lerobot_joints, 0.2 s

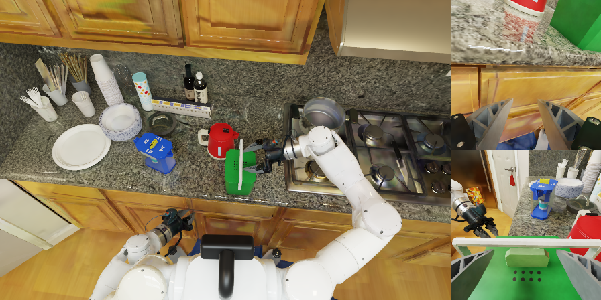R joints 4 -33 -6 -80 67 8 69, 467 -69 185, 0 89 -46, 100 0 0, 77. L joints -31 45 74 -135 -52 18 -5, 327 156 -33, 72 -49 -50, -39 -87 30, 30. Camera -104 6 1113, 55 1 -83, 3 -100 1
{"right_j1.pos": 4.1, "right_j2.pos": -32.8, "right_j3.pos": -6.1, "right_j4.pos": -79.8, "right_j5.pos": 67.2, "right_j6.pos": 7.9, "right_j7.pos": 68.8, "right_grip.pos": 99, "left_j1.pos": -31.3, "left_j2.pos": 45.0, "left_j3.pos": 74.1, "left_j4.pos": -135.4, "left_j5.pos": -52.5, "left_j6.pos": 18.5, "left_j7.pos": -5.0, "left_grip.pos": 39}

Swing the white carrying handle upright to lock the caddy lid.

{"right_j1.pos": 4.8, "right_j2.pos": -31.7, "right_j3.pos": -6.1, "right_j4.pos": -78.2, "right_j5.pos": 66.9, "right_j6.pos": 7.7, "right_j7.pos": 71.3, "right_grip.pos": 100, "left_j1.pos": -31.3, "left_j2.pos": 45.0, "left_j3.pos": 74.1, "left_j4.pos": -135.4, "left_j5.pos": -52.5, "left_j6.pos": 18.5, "left_j7.pos": -5.0, "left_grip.pos": 91}
